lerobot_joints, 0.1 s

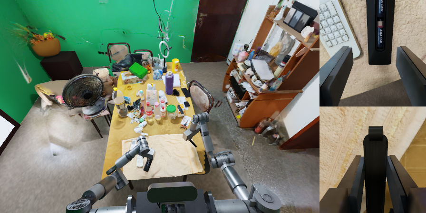R joints 154 -92 -99 -55 9 118 -22, 564 -227 99, 1 1 -100, 54 -84 0, 16. L joints -123 -99 145 -106 -30 128 -50, 411 144 119, 0 -1 -100, -38 -92 1, 34. Camera -63 36 1266, 66 -2 -75, -5 -100 -2
{"right_j1.pos": 153.8, "right_j2.pos": -92.5, "right_j3.pos": -99.4, "right_j4.pos": -55.4, "right_j5.pos": 8.7, "right_j6.pos": 118.2, "right_j7.pos": -22.5, "right_grip.pos": 20, "left_j1.pos": -123.5, "left_j2.pos": -98.5, "left_j3.pos": 145.4, "left_j4.pos": -105.7, "left_j5.pos": -29.5, "left_j6.pos": 128.1, "left_j7.pos": -49.9, "left_grip.pos": 42}

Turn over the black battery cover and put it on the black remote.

{"right_j1.pos": 153.3, "right_j2.pos": -92.3, "right_j3.pos": -99.3, "right_j4.pos": -56.0, "right_j5.pos": 8.8, "right_j6.pos": 118.2, "right_j7.pos": -22.3, "right_grip.pos": 13, "left_j1.pos": -122.5, "left_j2.pos": -97.6, "left_j3.pos": 144.0, "left_j4.pos": -104.9, "left_j5.pos": -33.8, "left_j6.pos": 124.0, "left_j7.pos": -48.3, "left_grip.pos": 43}
